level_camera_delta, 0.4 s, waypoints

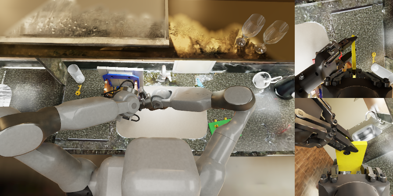R -208 992 269, -95 24 -20, -6 50 87, 55. L -171 939 310, -36 89 28, -89 -42 19, 8. Camera 1217, 1 94 33, 100 -1 0

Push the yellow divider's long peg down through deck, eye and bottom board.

R500500500500500500514 L500500500500500500492
